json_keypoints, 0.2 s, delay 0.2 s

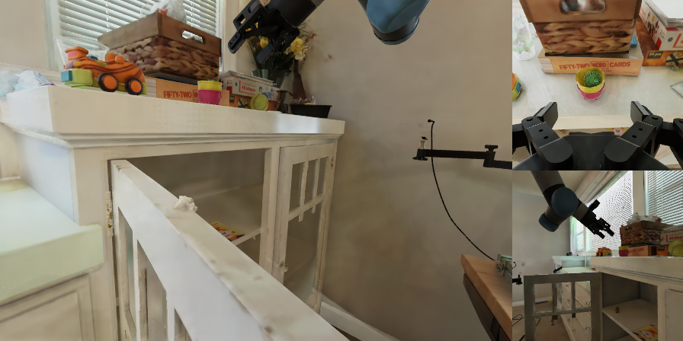R 697 -7 495, 78 -21 -59, -26 -96 0, 85. Camera 446 502 352, 39 -90 -19, -91 -40 5
{"arm": {"points": [603.9, 18.5, 566.0, 711.3, 43.8, 495.5, 683.5, -57.4, 495.0]}}

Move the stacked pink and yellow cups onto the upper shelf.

{"arm": {"points": [640.7, 19.0, 538.1, 749.2, 44.9, 469.3, 723.2, -56.8, 470.1]}}
